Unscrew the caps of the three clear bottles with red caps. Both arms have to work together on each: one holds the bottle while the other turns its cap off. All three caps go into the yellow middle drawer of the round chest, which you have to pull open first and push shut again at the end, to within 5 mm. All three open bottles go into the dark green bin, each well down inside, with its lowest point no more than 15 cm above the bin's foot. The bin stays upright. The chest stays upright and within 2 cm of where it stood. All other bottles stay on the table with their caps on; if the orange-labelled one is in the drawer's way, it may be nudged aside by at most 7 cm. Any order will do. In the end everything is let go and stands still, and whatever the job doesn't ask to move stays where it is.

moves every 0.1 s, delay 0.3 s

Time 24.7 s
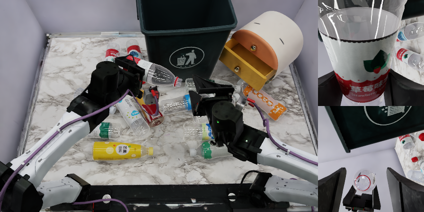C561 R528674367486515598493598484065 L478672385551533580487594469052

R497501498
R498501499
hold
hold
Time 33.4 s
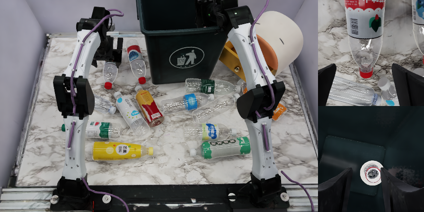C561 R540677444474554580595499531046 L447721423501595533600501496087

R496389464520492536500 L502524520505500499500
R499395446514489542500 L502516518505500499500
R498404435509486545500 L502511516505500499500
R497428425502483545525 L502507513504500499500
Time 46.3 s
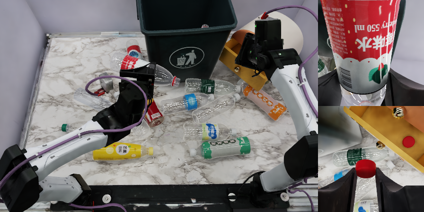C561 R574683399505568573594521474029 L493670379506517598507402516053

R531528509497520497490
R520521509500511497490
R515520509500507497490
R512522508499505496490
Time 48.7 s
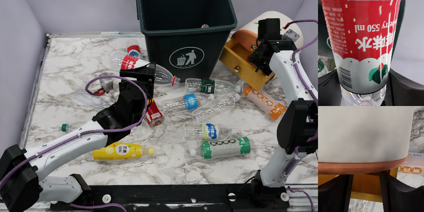C561 R596700405538576553570513430042 L493670379506517598507402516053

R442460444534507520524
R441464452539507527524
R440470459541505536518
R439471462542503543500
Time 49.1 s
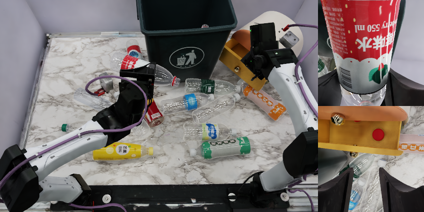C561 R581685392535567565569529434044 L493670379506517598507402516053

R437471466540500550500
R436469467537497555500
R434470472530495556500
R433471475524492556500
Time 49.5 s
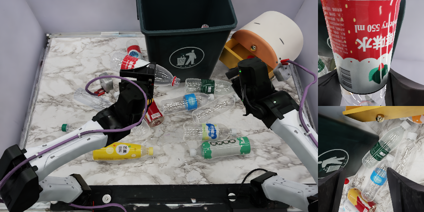C561 R563680375518548586554568450065 L493670379506517598507402516053

R438473486517493546500
R444477494511495537500
R457480502507498525500
R465486506505500516500
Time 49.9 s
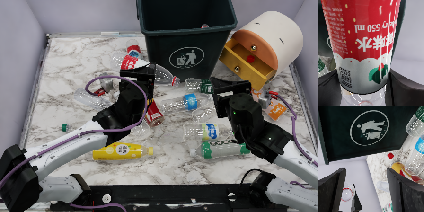C561 R542676365493526596519595475065 L493670379506517598507402516053

R476487505504500510500
R483485504504500507500
R488481501504499507500
R492482500504499506500
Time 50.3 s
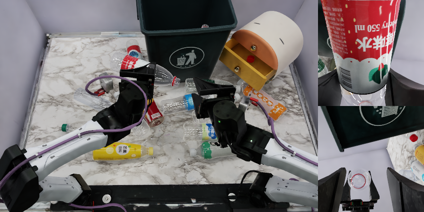C561 R529675366486520597500598480065 L493670379506517598507402516053

R493485498503498505500
R493488498502498504500
R493489497502498504500
R493490497502497504500
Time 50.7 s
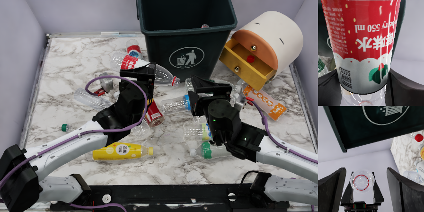C561 R527674367487518598497598482065 L493670379506517598507402516053

R494491498502498503500
R496494499
R497496499
R498499499
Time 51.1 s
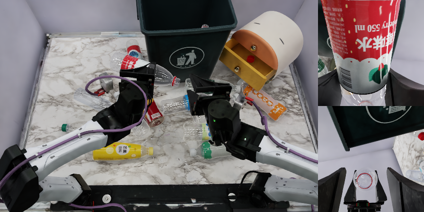C561 R526672367487516598495598483065 L493670379506517598507402516053

hold
R499502500
R499502500
R499502500
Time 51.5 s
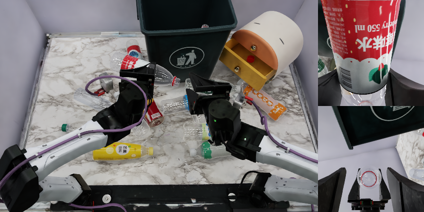C561 R525671367486515598494599484065 L493670379506517598507402516053

R499502500
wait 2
R494501500
R489500501
R482499503500499501500
R479496505
R481494507501501503500
R483494507501502503500
R490493506501503503484
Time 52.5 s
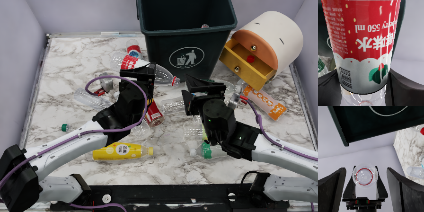C561 R521672367484516597496598483065 L493670379506517598507402516053

R495493505502503503484
R500493503502503503460
R503494503501503502460
R503496502501503501467
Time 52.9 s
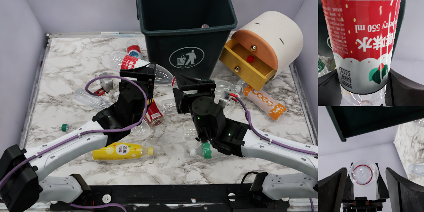C561 R514672368482517597496598482056 L493670379506517598507402516053

R503497502500503501485
R503497502500503501486
R503497502500503501486
R504498502
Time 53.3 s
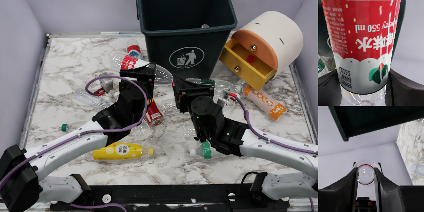C561 R514671369482515597494598483025 L493670379506517598507402516053

R504498502
R504499502 L501501500500500500535
R504499502 L501501500500500500535
R503499501 L501501500500500500530
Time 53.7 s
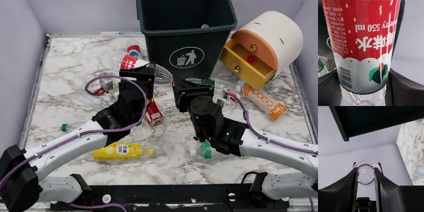C561 R513671369483515597494598483025 L492670379506517598507402516053

hold
R499502500
R499502499
R499502499
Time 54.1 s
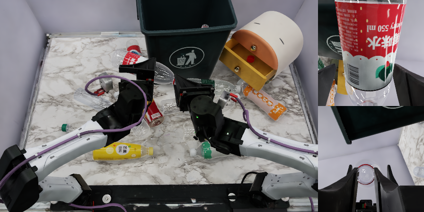C561 R515670369486515598492598484025 L492670379506517598507402516087

R498502499
R498502499
R501504504 L497500496
R503506508 L494499492
R508504520501497499490 L488498480
R511503530502496500490 L482497469
R508487533505491500490 L469500468497497502500
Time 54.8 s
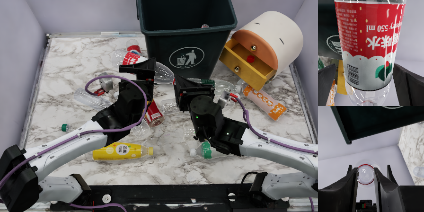C561 R515670369486515598492598484025 L492670379506516598507402516087

R501472530508485501490 L458505475495494503500
R495446524513481498490 L441510492490487506500
R492420521518480497490 L429517504486482509500
R497408524522485489490 L420523520480478513500
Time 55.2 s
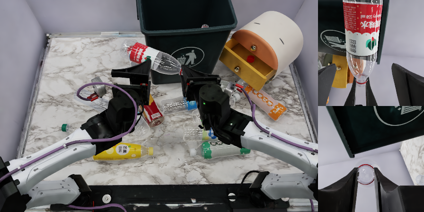C561 R521670379486515598492598484025 L488663371508513599502401512087

R503413527523491481490 L420521527477478514500
R511428535521500468490 L431527538471485515500
R516440541519507459490 L444539545464492517500
R517454546516510449490 L464554552459505517500
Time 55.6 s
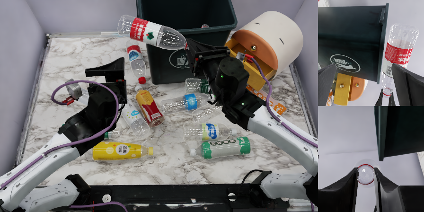C561 R523647389476499597494600499025 L466662373488520597503402521087

R517464549514512442490 L479561553457516516500
R509485548510508434490 L497565551459528515500
R500504547506504429490 L508562549463536513500
R488528544502496424490 L523562548468543513500
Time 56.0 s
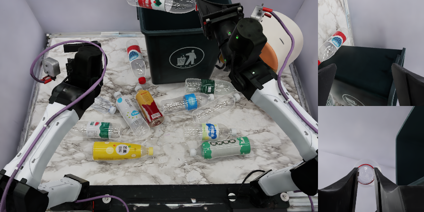C561 R530623403482486597527595518025 L446667391468543585509413548087

R480543543500490422490 L531563546472548513500
R474559541499482422490 L539563543479551515500
R472569540499476424490 L544561541484552516500
R474580538498471432490 L547556535490550520483
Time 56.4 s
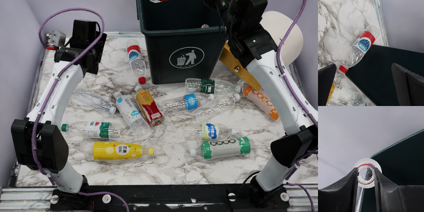C561 R531619418480490597577560522025 L446685411482567572534435568087

R477586537498469440490 L550550533495547522483
R487587534495473457490 L548543525499540523487
R494582532492477471490 L546536521501534523500
R503568527490486486490 L529529518502523517500
